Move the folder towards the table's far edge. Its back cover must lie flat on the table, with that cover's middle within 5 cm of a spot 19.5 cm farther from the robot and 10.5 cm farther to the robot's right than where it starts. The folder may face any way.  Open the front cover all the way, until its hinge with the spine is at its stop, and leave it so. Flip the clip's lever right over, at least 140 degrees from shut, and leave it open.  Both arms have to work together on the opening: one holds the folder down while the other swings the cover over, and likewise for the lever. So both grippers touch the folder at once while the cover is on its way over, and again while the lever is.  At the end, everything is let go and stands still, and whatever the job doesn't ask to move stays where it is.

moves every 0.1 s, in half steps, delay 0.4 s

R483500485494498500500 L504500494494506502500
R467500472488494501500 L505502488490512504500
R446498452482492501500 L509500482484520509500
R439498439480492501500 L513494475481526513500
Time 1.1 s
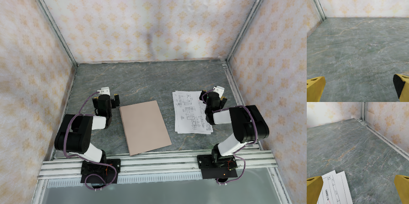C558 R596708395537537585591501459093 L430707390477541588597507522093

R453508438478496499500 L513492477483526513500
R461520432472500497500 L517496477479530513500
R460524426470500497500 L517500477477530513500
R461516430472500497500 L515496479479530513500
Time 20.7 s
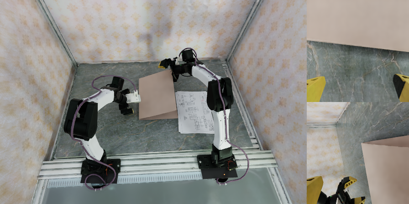C558 R515694426416549524548587487093 L469717380538588528519522404093

R508432506525496511500 L501436484540478494500
R506432506525496511500 L502432492544474492500
R508432506523498511500 L501436488544472490500
R508432506523498511500 L504438464546472490500
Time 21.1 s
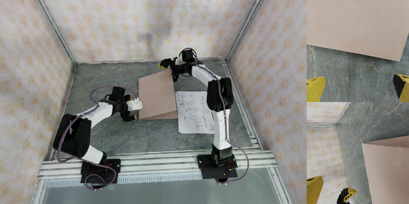C558 R514694427416549524547587488093 L473714369541582540523533409093

R506432506523496511500 L497438488540474490500
R506432506525496511500 L504434496543468488500
R506432506525496511500 L512438491545464486500
R506432506523498511500 L517440483545466486500
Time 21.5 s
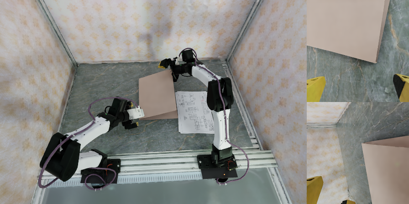C558 R514694426416549524547587488093 L476710359542575551527544414093

R508432506523498511500 L526432493549462482500
R506432506525496511500 L532428508551456478500
R506432506525496511500 L539428510551456476500
R508432506525496511500 L545432526547454474500
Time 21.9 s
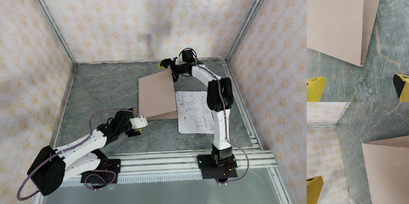C558 R514694426416549524547587488093 L481708349543567561529553420093

R508432506525496511500 L552430538547454470500
R506432506523496511500 L564426541546456466500
R508432506525496511500 L554410542540462462500
R506432506525496511500 L568396547540464456500
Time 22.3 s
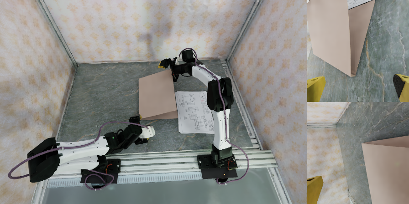C558 R514694426416549524547587487093 L491707342541557571531565430093

R508432506525496511500 L576398548540466456500
R506432506525496511500 L588416544538470460500
R508432506525498511500 L564424537532472464500
R508432506525496511500 L562418541534472466491
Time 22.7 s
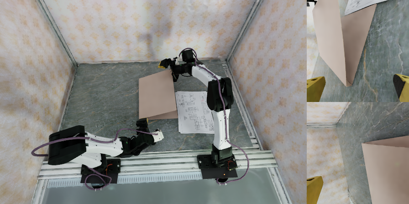C558 R514694426416549524547587487093 L499710342535547581535574442093

R508432506523496511500 L568416545536472466491
R508432506523496511500 L582426546537474470495
R508432506523496511500 L556430537531476473500
R506432506523496511500 L529426557523478475500
